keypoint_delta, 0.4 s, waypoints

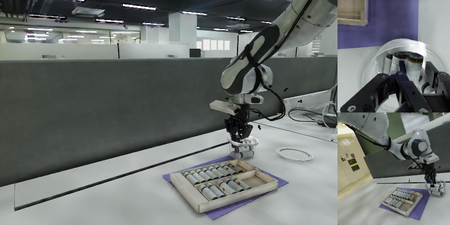R 277 335 866, 0 100 0, -45 -1 89, 30. Camera 393, 0 23 97, 100 2 0

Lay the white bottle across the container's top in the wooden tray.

R502503500487499525514499473
